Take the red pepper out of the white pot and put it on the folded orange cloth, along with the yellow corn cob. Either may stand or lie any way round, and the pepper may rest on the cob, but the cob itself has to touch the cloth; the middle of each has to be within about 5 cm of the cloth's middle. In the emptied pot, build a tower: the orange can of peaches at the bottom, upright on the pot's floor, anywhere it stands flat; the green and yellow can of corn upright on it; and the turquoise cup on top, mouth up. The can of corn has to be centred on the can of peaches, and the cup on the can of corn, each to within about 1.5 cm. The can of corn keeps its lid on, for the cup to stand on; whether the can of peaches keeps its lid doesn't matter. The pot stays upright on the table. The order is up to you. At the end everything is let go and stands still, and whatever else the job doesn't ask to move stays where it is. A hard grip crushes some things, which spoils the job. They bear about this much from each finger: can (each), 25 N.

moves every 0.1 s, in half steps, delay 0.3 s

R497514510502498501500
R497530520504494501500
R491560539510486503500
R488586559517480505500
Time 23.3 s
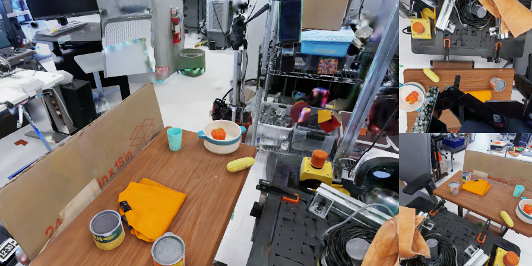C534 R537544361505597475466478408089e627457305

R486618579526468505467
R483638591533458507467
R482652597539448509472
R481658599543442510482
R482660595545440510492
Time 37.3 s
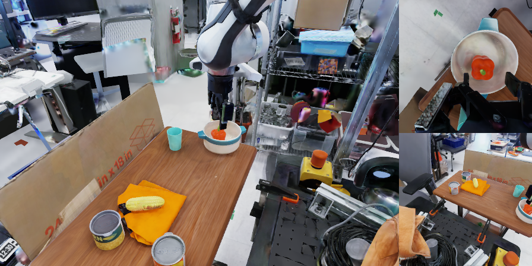C534 R514612428500600499531499405064e571478352

R498564508503486503500
R495556509503492503500
R495536511506496502500
R492518512
R492506512
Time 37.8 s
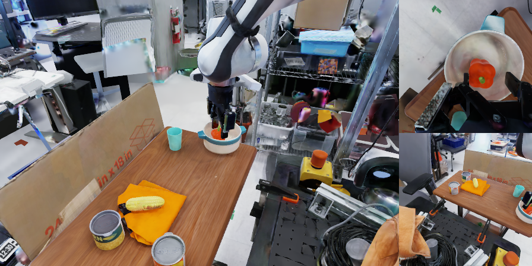C534 R515622426501600497539497408064e569481354

R492502512
R493500511
R493502509
R496504507
R499504504
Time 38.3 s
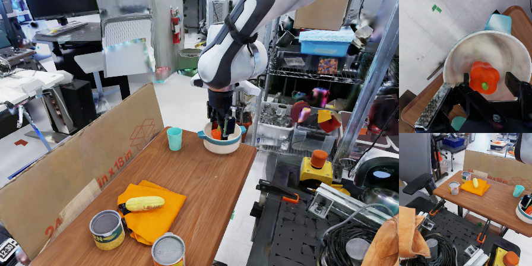C534 R515623427500600498540498408064e568482356

R499504502
hold
hold
hold
hold
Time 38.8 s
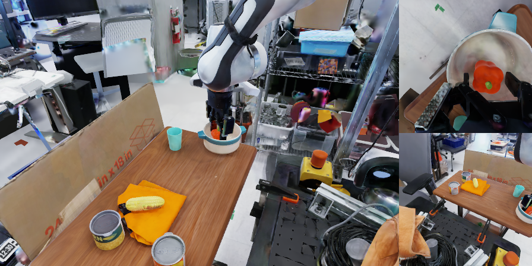C534 R514624428500600500540500408064e568483356

R504498501
hold
hold
hold
hold
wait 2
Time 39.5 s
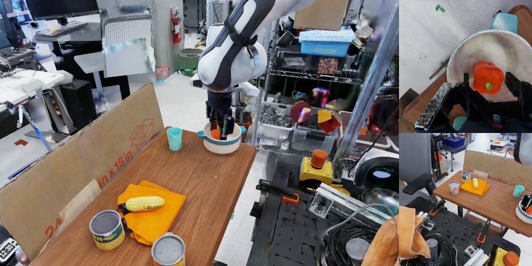C534 R514624428500600500541500409064e568483356

R501498498498502499460
R501498498498502499460
R501498498498500499461
R501498498498500499471
R501478498498500499479
R501460498498500499479
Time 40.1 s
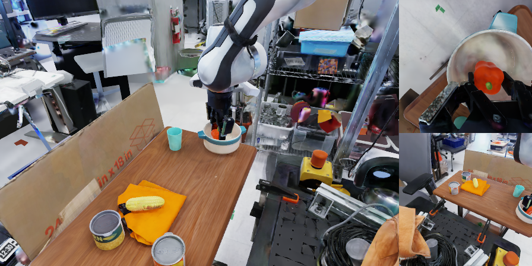C534 R514624428500600500540500408042e568483356

R501424498498500499479
R503392497
R501380490
R498382483498502499490
R475404454498518499490
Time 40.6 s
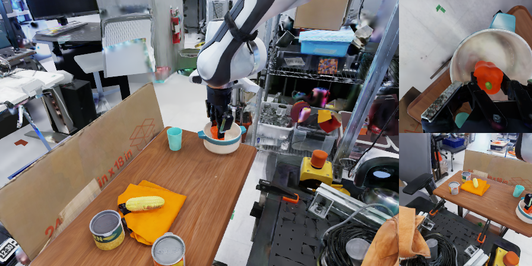C534 R513620429500600500540500408041e569481354

R454426425498532499490
R425450390498556499490
R405466364499576498490
R397478355499592498490
R399484356499600498490
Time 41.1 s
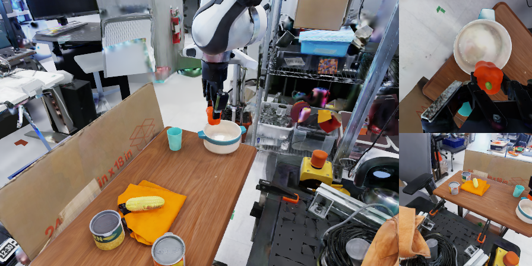C534 R508601425499600500530500405041e572473346

R406492366499606498490
R412496376499608498490
R413506380498608499490
R408516381498608499490
R408536391498598499490
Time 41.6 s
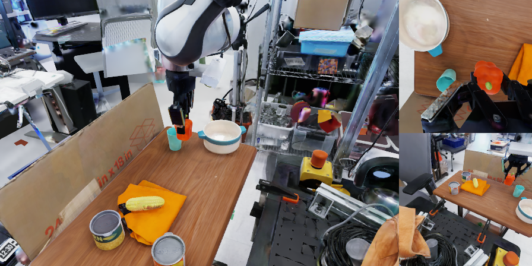C534 R485598399499600500471500404041e566471336

R407554402496588499490
R421578426496572499490
R434594446498562499490
R453598475498542501490
R467594491498528501490
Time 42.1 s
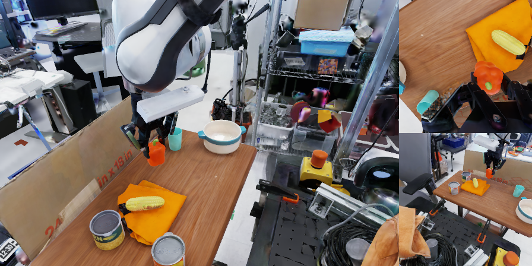C534 R468602374500600501418501443041e558474327

R479576502498516501490
R484560506497508503490
R484536504497504503490
R485520500
R487508501
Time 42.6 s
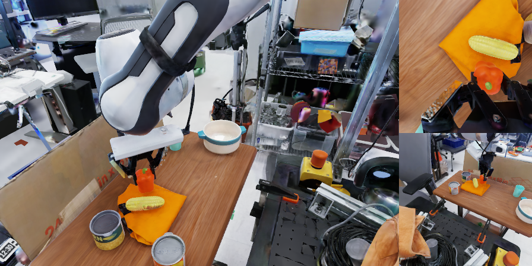C534 R464618370502600501409502458041e549482326

R488504499
R490506499
R492508498
R496508499
R498506499
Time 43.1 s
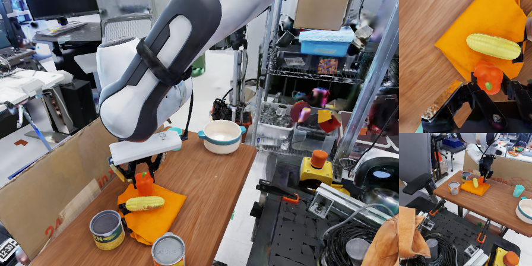C534 R463619370501600501408501460041e547484327

hold
hold
hold
hold
hold
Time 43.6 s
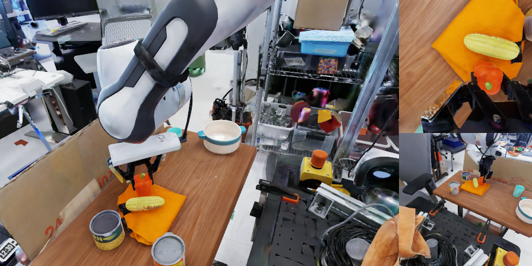C534 R462620370500600500408500460041e547485327

hold
hold
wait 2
R501498498500500500533
R501498498500500500533
R501498498500502500532
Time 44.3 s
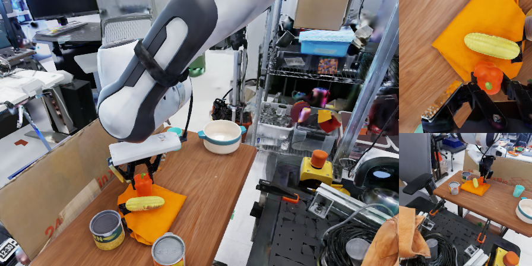C534 R462620370500600500409500459041e547485327

R500498500500502500523
R500482500500502500514
R500464500
R505442491
R511424482
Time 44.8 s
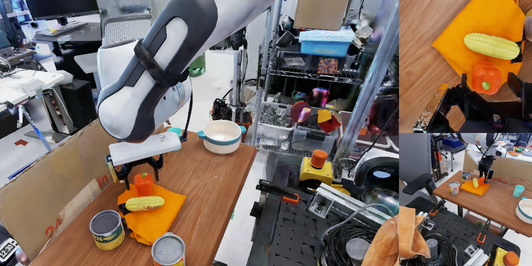C534 R462620370500600500409500459072e547484327

R531422446501498498500
R551430412501494496500
R575448371502490494511
R593464345502488492511
R599478338504486495508
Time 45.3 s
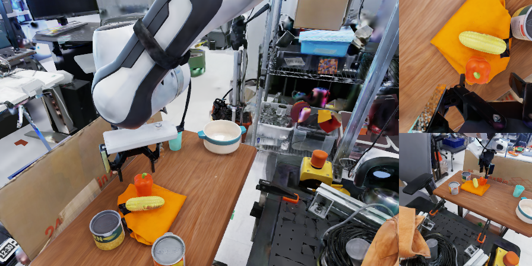C534 R460612368497600500409497459074e550480325

R597488342505486497500
R592498363504488499500
R585504380504490499500
R573514410504494499500
R560522432504496499500
